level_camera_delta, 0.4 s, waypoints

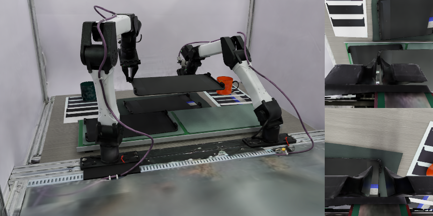R 129 519 1545, -22 82 53, 93 2 37, 38. L -136 349 1204, -10 86 50, 97 -3 24, 10. Camera 565, 0 38 93, 100 0 0

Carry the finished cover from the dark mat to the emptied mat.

R508518496497503497501 L500499501501499500490
